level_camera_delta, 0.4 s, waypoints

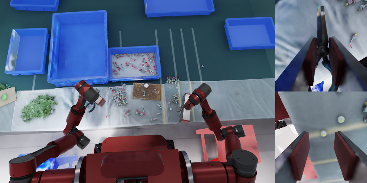R 285 1222 294, 1 100 0, 20 0 98, 31. L -246 1159 360, 4 100 7, 83 1 -55, 15. Camera 1284, 1 94 34, 100 -1 0

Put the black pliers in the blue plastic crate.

R500500500500500500499 L446445582502481498485
